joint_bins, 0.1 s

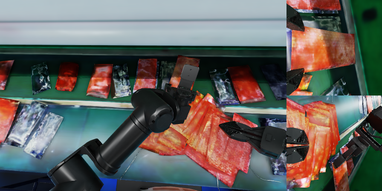R joints 24 -88 37 -114 -37 -25 10, 255 -210 117, 39 75 -54, 89 -46 0, 0. L joints -11 5 -40 -103 43 55 48, 436 -69 68, 65 -20 -73, -30 -96 -1, 78. Camera 153 53 645, 38 8 -92, 6 -100 -6

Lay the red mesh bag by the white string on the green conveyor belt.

128 128 128 128 128 128 128 0 117 123 122 144 136 118 133 105
